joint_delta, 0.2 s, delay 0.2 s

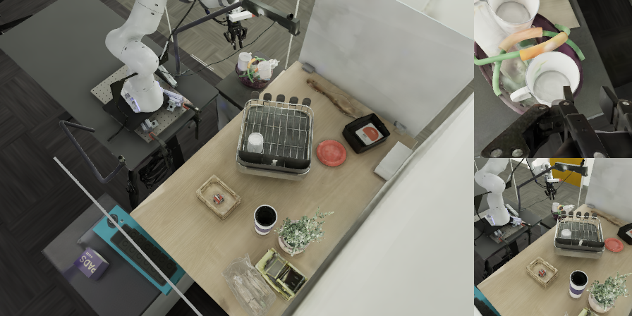R joints 91 45 2 -97 -34 116 -49, 88 568 216, 50 -32 -81, -34 -93 15, 34. Camera 999 -508 1687, -29 34 -90, 76 65 1

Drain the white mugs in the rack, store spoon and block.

R473517489460462570525500
